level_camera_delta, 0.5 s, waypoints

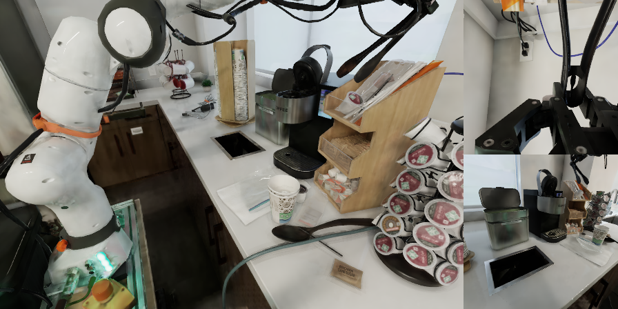R 454 -25 605, 79 60 12, -14 0 99, 19. Camera 496, -3 48 87, 100 6 0

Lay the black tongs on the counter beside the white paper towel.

R298539522491495543481
